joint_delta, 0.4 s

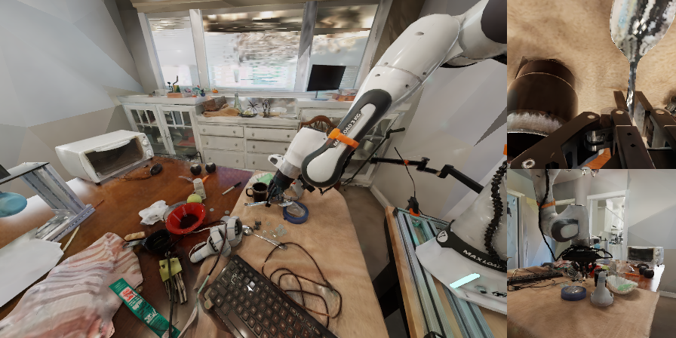R joints -22 24 28 -137 8 178 -42, 579 94 64, 33 22 -92, -59 81 -1, 9. Camera 386 523 518, 45 -73 -52, -85 -53 0

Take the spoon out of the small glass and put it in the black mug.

R618446398654318144569491
